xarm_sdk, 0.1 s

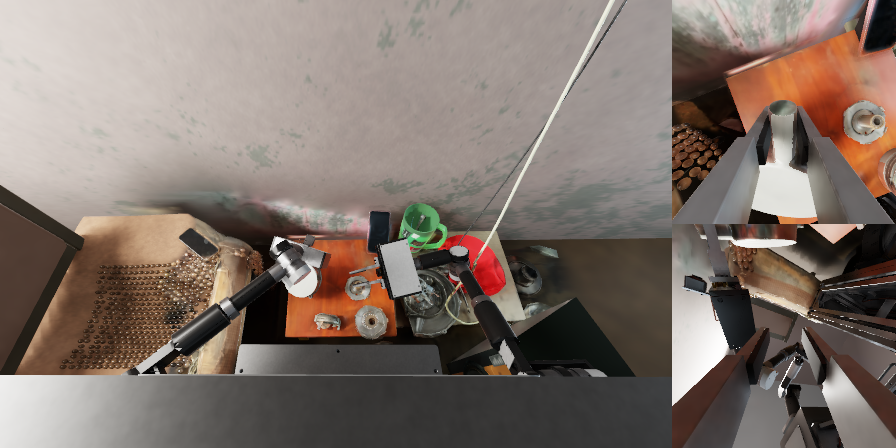R 434 -48 219, -21 97 -12, -90 -24 -36, 27. L 552 85 130, 40 -15 -91, -34 -94 1, 16. Base. Camera 146 0 978, 52 1 -85, 0 -100 -1
right.set_servo_cartesian([433.6, -48.3, 219.3, -108.9, 67.7, -5.6])
right.set_gripper_position(285)
left.set_servo_cartesian([551.6, 85.5, 129.8, 179.7, -25.2, -20.0])
left.set_gripper_position(169)
base.move(0.0, 0.0, 0.0)

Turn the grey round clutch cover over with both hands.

right.set_servo_cartesian([433.6, -48.2, 219.1, -108.8, 67.7, -5.5])
right.set_gripper_position(289)
left.set_servo_cartesian([554.8, 87.3, 121.8, 180.2, -22.9, -18.4])
left.set_gripper_position(11)
